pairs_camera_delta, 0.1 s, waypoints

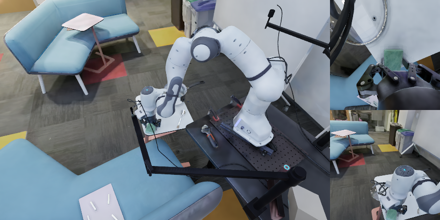R -93 121 1292, 1 67 75, 97 17 -16, 68. Camera 1057, 0 -67 -75

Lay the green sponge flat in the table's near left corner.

position x=+0 y=-8 z=-9 rotation rx=-0.2 ry=-0.4 rz=-0.3 grip=+17
